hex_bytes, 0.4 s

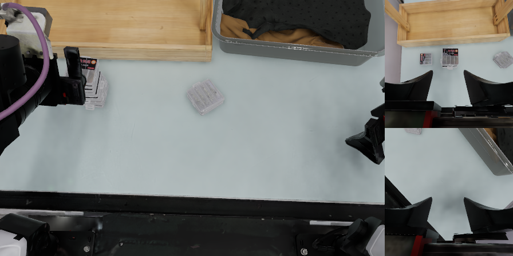R 345 602 237, -54 65 54, 71 -1 71, 86. L -259 526 310, 3 56 83, 100 5 -7, 84. Camera 708, -1 93 36, 100 1 0

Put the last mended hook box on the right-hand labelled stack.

80080080080080080000C7FE7FB7FE800800800097
